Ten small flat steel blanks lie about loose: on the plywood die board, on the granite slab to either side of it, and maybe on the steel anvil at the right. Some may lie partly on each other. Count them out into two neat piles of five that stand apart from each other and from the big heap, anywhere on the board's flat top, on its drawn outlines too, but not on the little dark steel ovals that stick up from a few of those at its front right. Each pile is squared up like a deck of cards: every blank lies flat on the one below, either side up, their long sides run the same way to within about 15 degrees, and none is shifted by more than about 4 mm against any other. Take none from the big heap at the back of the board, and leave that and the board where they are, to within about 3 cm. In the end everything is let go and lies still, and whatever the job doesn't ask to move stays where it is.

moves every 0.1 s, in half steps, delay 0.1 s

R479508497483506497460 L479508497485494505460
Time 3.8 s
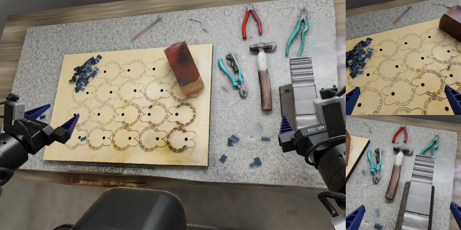C566 R530658301484557581598499520104e559626187 L375660315529557577593500464103e326632207

R457518493466512494460 L457514491468488511460
R433520491452516490460 L434516489451480515460
R419522487441522493460 L421518488441476516460
R408516490438522495472 L417516488439474513472e503478620
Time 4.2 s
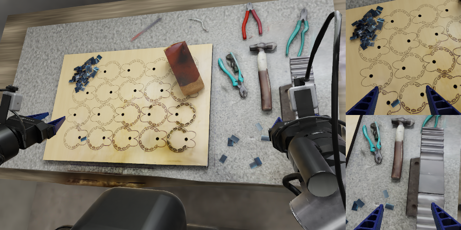C566 R520664298495579561600500508051e562622210 L364665312515579559597501474051e326627218

R410516491436522499487 L417514488438474510488e514486622
R432512492452518502500 L437508493452480506500
R454510496466514503500e448470560 L455506494466484503500
R479504499483506501500e473476519 L476504497483492501500
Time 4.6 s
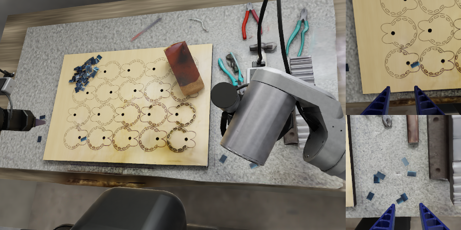C566 R503668296501597525600500493031e553616247 L349668309502597525599500489031e328623238

R497498505 L493502500
hold
hold
R501516494498478499506 L483518509498480499500
R502534489496454500506 L466536517497460501500
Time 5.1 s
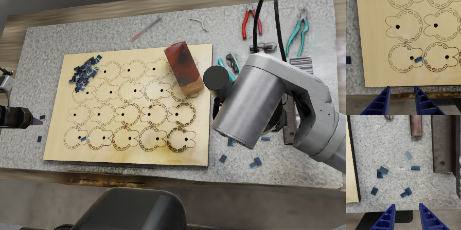C566 R502669296501598520600500495032e550614249 L347669310501598521600500495031e329623242

R501554482494432499500 L450556526497440501500
R502564478492418498500e517508480 L442568531497428498500
R504568474490414497500e512504484 L437574532495424497500
R506568474491414495500 L434574533496424500500
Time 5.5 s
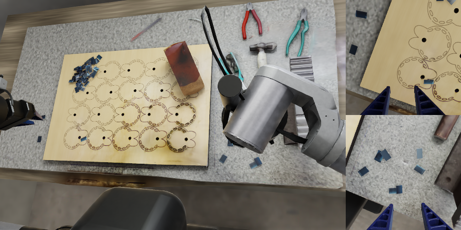C566 R502681292492599512583500555036e554617247 L335682316492598517588499547031e329624246

R504568474492414493500 L434574533496424500500
R504570474493414491500 L435572531497424498500
R502570473493412491500 L434572533498422496500
R500570472494410490500 L434572533498422496500
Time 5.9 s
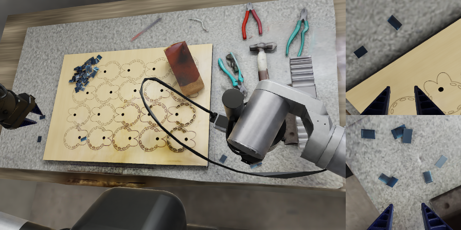C566 R503694288493600504539499592036e555620247 L323696323487599509555500584031e332627254

R502570473497410489500 L432572532498422496500
R502570473498410492500 L432570532499422497500
R500554477499432495500 L445554523501438498500
R500538481500454496500e501504503 L458538517501456498500
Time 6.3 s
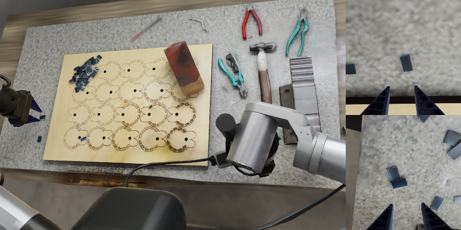C566 R503707283499600500475499597036e555624250 L311710330487599500503500600031e339635269

R499520490499478497500 L477518507500478500500
R501506494 L493504500500492500500
hold
hold
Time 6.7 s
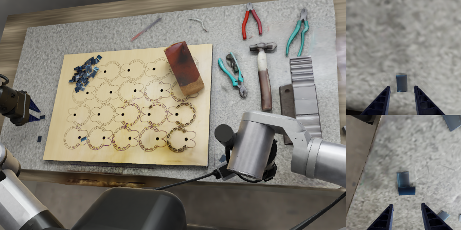C566 R503711282500600500461500592036e555625250 L307714331488599498489500599031e344641276

hold
hold
R498520499 L503508499
R497538501 L505518499
R496534495 L503518499
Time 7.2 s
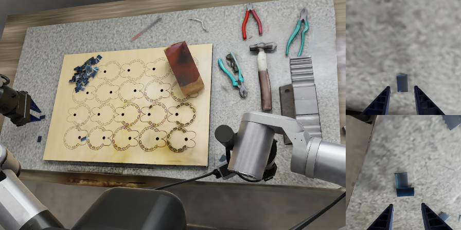C566 R503713282500600500461500592036e555625251 L307715331488599498488500599031e344642276

R498522496 L502516501
R498512499 L499508502
R499506497
R499506497
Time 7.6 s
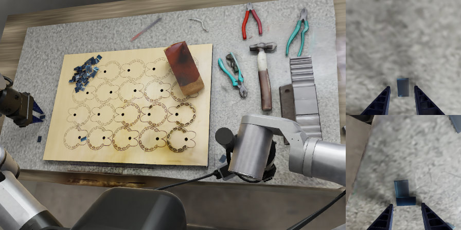C566 R503716282500600500461500592036e555627252 L308717331488599498489500599031e343642275

R499506497
R499506497
R499506497
R499506497
R499506497
R499502497
R499498497
R496500495
R492500493
R493500496
R497500498
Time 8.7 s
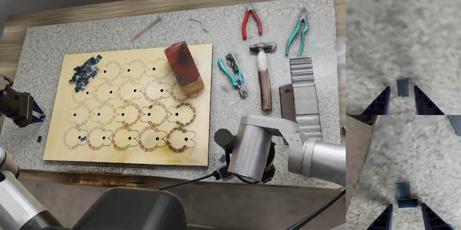C566 R503716281500600500461500592037e555627252 L308717331488599498489500599031e343642275

hold
hold
R498500499500500500464 L501502503500500500470
R498500499500500500464 L501502503500500500470
R498500499500498500478 L502500501500500500484e496496495
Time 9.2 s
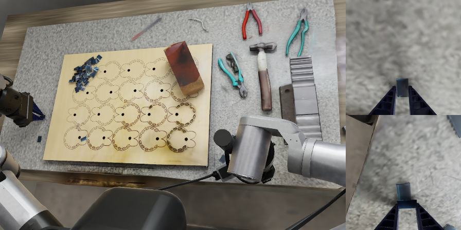C566 R502716281500600500461500592022e555627252 L307717331488599498488500599015e343642275

R498500499500500500479 L500500500500500500488
R499500502500500500479 L502500501500500500488
R499500502500500500479 L502500501500500500488
R500484500 L502484501
R500468500 L500468500
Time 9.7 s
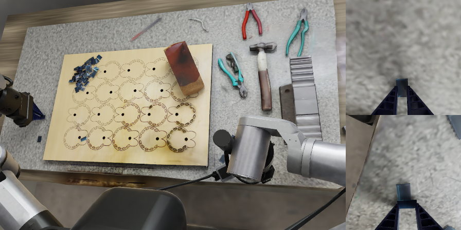C566 R502716281500600499461501592022e554626253 L308717331488599498488500599013e343641274

R486444515 L529440490
R470428524 L559420479501500498490
R450446538503498502490 L602438470501508494490
R439472543 L623466466501508494490
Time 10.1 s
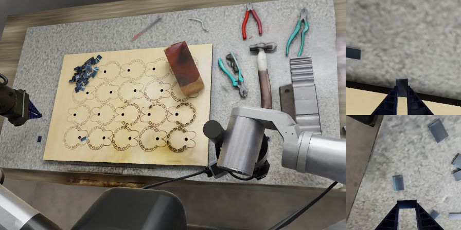C566 R498705283500600499461501592022e551623255 L316705328489599498487500599013e338633267

R437486539 L630480461500510496490
R436488541501498498490 L627480462500510496490
R436492541 L626486461500508496490
R436496541 L627492459500506496490
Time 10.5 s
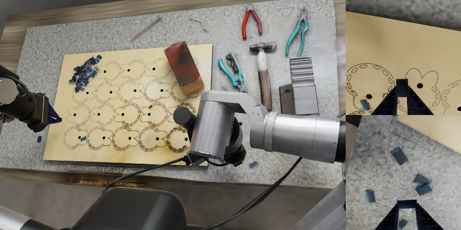C566 R484702291501600500459500591022e540622265 L343701320493600499490500600013e333627257

R436502541 L626498461501508494490
R438508542500500500490e436498534 L626502461501508494490
R439512540e436500529 L626506461500506496490
R439514540 L627510462501508494490
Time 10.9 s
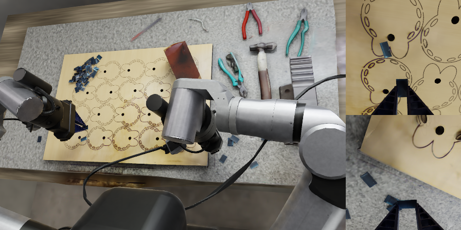C566 R471703299501600500458500591022e526622274 L369701311497600499493501600013e334625257

R453512532502500501490 L595508470502506497490
R467510524 L564506478501504498490
R486506512 L532502493
R497502505 L509498501
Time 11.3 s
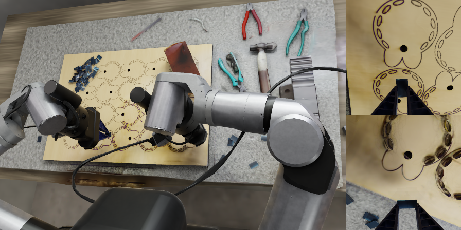C566 R462705305500600500458500591022e517624278 L387703305500600499495501600013e337625261

L500496504
L500498504
L500498504
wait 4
R497518505
R494538510
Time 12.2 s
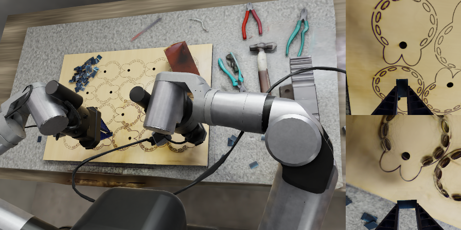C566 R461706306500600501458499591022e517624278 L388703305500600500496500600013e337625262

R495536504
R498522499
R498510499
R499506497
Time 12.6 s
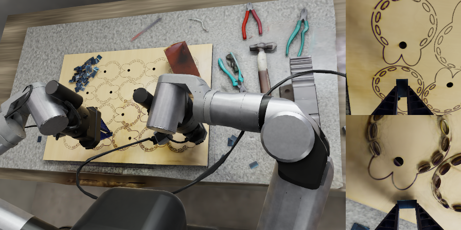C566 R461711307500600501458499591022e516627279 L388703305500600500496500600013e337625262

R499502497
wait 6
R498500499500498500516
R500500500500498500516
R500484500500500500513
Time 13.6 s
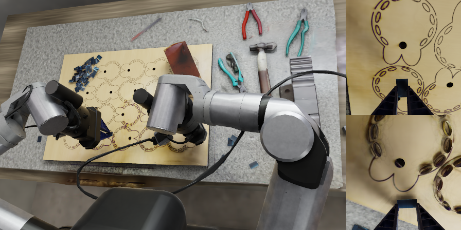C566 R461712307500600500458500591029e516627279 L388703305500600500496500600013e337624262

R500468500
R522456487500526500500 L531494491
R548456470500554500500 L564490482
R574466451500578500500 L600488469500504500490
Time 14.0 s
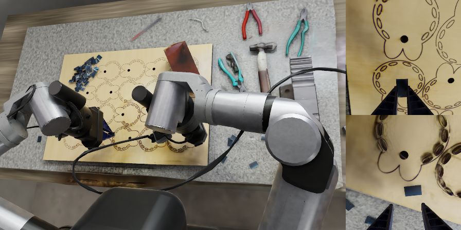C566 R464706304500600500472500596036e519623277 L392702304500600500495500600013e340624264

R586476437500596500500 L619486464
R594492432500600500500 L629492463501506498490
R594500432500600500500 L628498464501506498490
R591522433500598500500 L627506462
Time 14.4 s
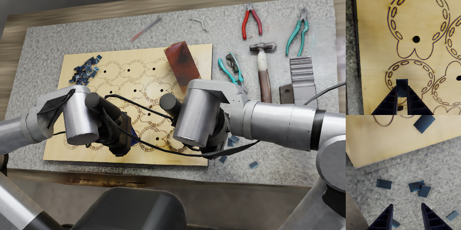C566 R482702291500600500543500590036e535618267 L416700298499600500497500600013e353621275

R584540436500594500500 L626512463
R566540448498568499500 L624520464500504500490
R545532464498544499500 L624524467
R521516484500522500500 L594522475
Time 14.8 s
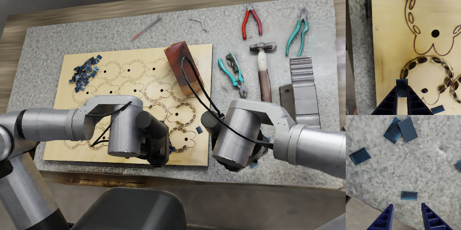C566 R497708280500600500587500550036e549618255 L443703290499600500499500600013e375620286

R506504494 L566516483
L532508493e533492499
L510502499e509490496
hold
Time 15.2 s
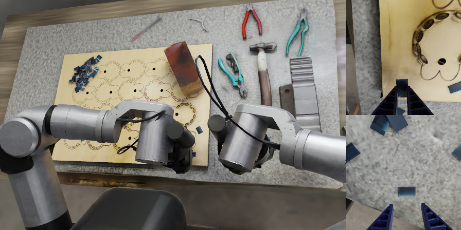C566 R499710278500600500590500544036e550619253 L455706286499600500500500600013e389620288

hold
hold
R501520503 L498520499
R498540503 L497538498
R500536496 L496534495
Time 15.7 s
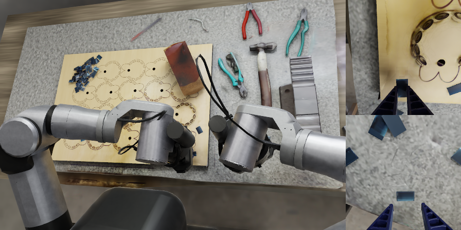C566 R499712280500600501590500544036e551620253 L455708287500600501499499600013e389620288

R500522496 L498522496
R499510497 L500510500
R500504496 L499504497
L499504497
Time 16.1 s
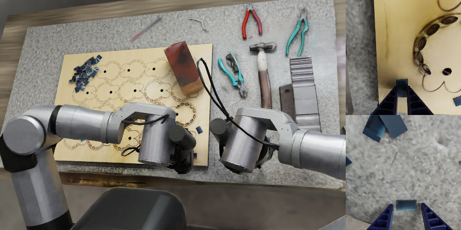C566 R499716279500600500590500544036e550621255 L454712287500600500499500600013e389622289

L498504499
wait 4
R500502500500502500464 L499502497498502499516
R500502500500502500464 L499502497498502499516
R500484500500500500478 L498486499500500500512
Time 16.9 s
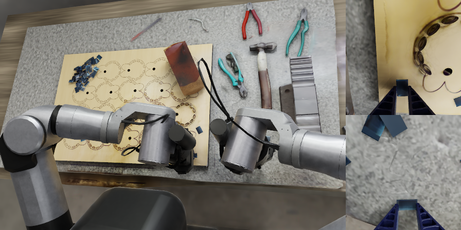C566 R499716279500600500590500544023e550621255 L454712287500600500500500600021e388622289

R500468500500500500478 L500470500
R490444513500510500478 L465462507500512500500
R480428518500522500490 L431464515500524500500
R469448528504532500490 L392476517500532500500
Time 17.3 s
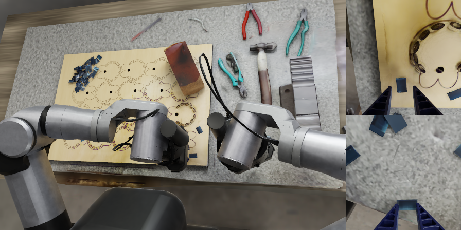C566 R498708279500600498592501539023e549619254 L449706288500600500506500600027e382620287

R464476530504538500490 L370484516500540500500
R462486529500540500490 L360490517499542502500
R461486530500542500490 L362490518500542500500
R462488529500542500490 L360492519500542500500
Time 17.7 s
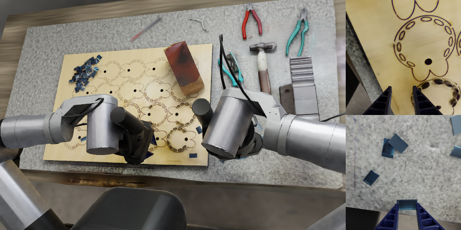C566 R490703284500600499599500511023e544616258 L422703292500600500537500593027e358621278

R462490529502540501490 L362494518499540502500
R462492529502542501490 L363496519499540502500
R460492528500542500490 L362496520498540499500
R461494530500542500490 L359498521498540499500
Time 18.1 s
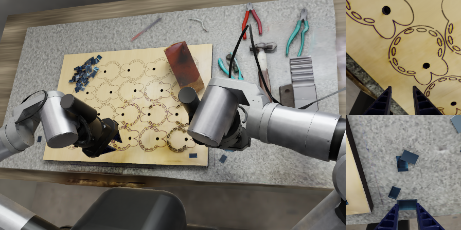C566 R482701289500600499598500480023e537614263 L393702296500600500566500575027e338624263

R461496530502542501490 L358500523500538500500
R462500529500542500490 L358502523500538500500
R460500528500542500490 L359504521500538500500
R461502530501544498490 L359508521499538502500
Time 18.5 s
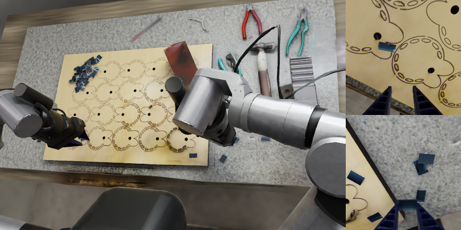C566 R474701295500600499587500450023e530613267 L364702301501600500587499549027e330626249

R462502529501542498490 L359508521499538502500
R462504529502542501490 L358510520500538500500
R462506529502542501490 L357510522500538500500
R462506529500542500490 L359516521500536500500
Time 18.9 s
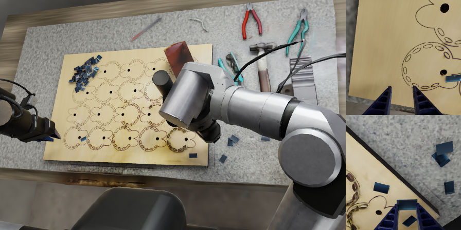C566 R466702300500600500567500425023e522613271 L334704306500600500599500517027e328627246

R460506528500542500490 L364522521500536500500
R470506524502532501490e477512515 L398532516500524500500
R480504518502522501490e487514511 L433536511502512501500
R489500507500510500490 L470522503500506500500
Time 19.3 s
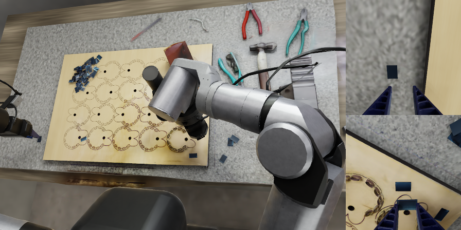C566 R459704305500600500545500411023e515614274 L310709310500600500600500493027e330630251

R496498502 L491506499
hold
hold
hold
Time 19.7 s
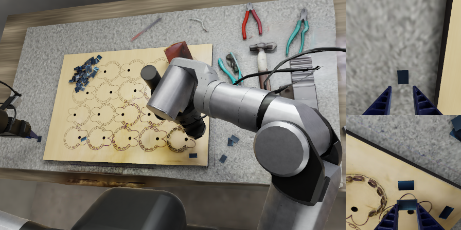C566 R459704306500600500543500410023e515615275 L308711310500600500600500492027e330631253

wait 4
R507522504 L501518498
R516546507 L499538497
R515544502 L500536496
R507526497 L499522497
R499512497 L500510500
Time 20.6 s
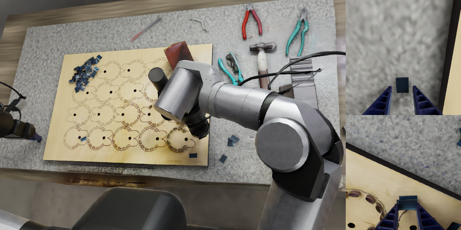C566 R461710307500600500542500409023e516617276 L308717309500600500600500491027e330632253

R502506497
R501504498
hold
hold
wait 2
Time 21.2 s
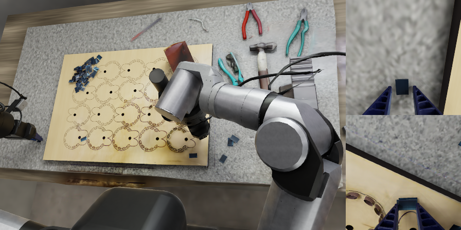C566 R461711307500600500542500409023e516618276 L308717309501600500600499492027e330632253

hold
hold
L500500500
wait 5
R500500500500500500514 L499500502501500503473
R500498500500500500507 L499500502501500503473
R500484500 L500484500500502500486
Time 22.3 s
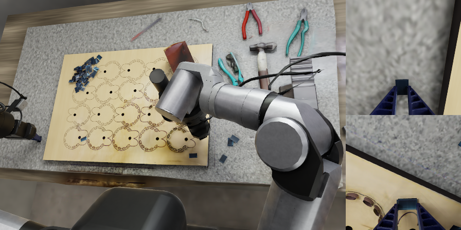C566 R461711307500600500542500409028e516618276 L308717310500600500600500492014e330632253

R500468500 L500468500500500500487
R510464503501490503500 L534442497502488501487
R520468505501478503500 L571426491503476499490
R532478501500468500500 L612448488501472498490
